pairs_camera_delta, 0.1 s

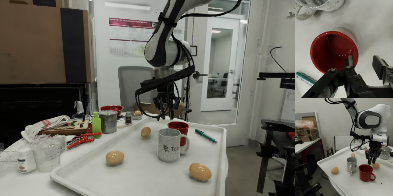R 90 87 713, 7 99 8, -78 0 62, 38. Camera 326, 1 -98 -18

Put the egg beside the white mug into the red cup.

position x=-54 y=-19 z=+15 rotation rx=+2.7 ry=-13.9 rz=+0.6 grip=+32
